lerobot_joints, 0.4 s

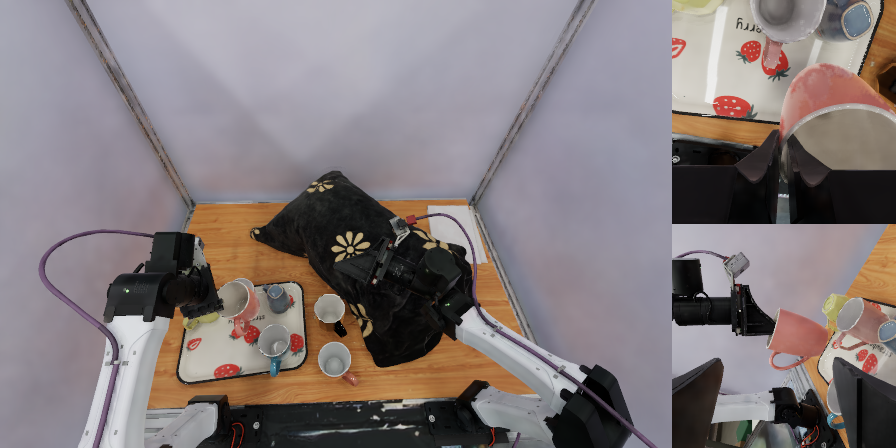R joints 34 70 47 28 -28 61, 265 -1 326, 47 88 7, 48 -18 -86, 80. L joints -1 65 81 -79 1 -20, 211 287 252, 44 -2 -90, 29 -94 16, 6. Camera -66 33 891, 62 -3 -79, -4 -100 1
{"right_j1.pos": 33.8, "right_j2.pos": 70.0, "right_j3.pos": 47.2, "right_j4.pos": 27.7, "right_j5.pos": -28.0, "right_j6.pos": 61.0, "right_grip.pos": 94, "left_j1.pos": -1.1, "left_j2.pos": 65.5, "left_j3.pos": 81.4, "left_j4.pos": -79.0, "left_j5.pos": 0.7, "left_j6.pos": -20.1, "left_grip.pos": 7}

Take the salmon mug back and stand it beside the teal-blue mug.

{"right_j1.pos": 32.0, "right_j2.pos": 71.7, "right_j3.pos": 44.6, "right_j4.pos": 27.3, "right_j5.pos": -30.6, "right_j6.pos": 100.7, "right_grip.pos": 95, "left_j1.pos": 6.0, "left_j2.pos": 62.0, "left_j3.pos": 70.3, "left_j4.pos": -79.9, "left_j5.pos": 1.4, "left_j6.pos": 5.0, "left_grip.pos": 0}
